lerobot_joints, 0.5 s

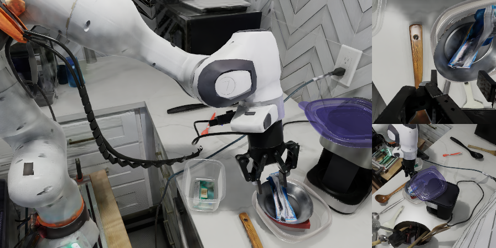R joints -6 -10 -19 -131 -25 131 96, 463 -278 127, 5 -33 -94, 96 -25 14, 55. Camera 118 -554 592, 35 74 -58, 90 -44 -2
{"j1.pos": -5.8, "j2.pos": -10.3, "j3.pos": -19.0, "j4.pos": -130.8, "j5.pos": -25.4, "j6.pos": 130.8, "j7.pos": 95.8, "grip.pos": 64}

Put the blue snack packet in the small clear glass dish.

{"j1.pos": -4.3, "j2.pos": -6.1, "j3.pos": -16.7, "j4.pos": -125.3, "j5.pos": -24.7, "j6.pos": 127.8, "j7.pos": 101.8, "grip.pos": 64}
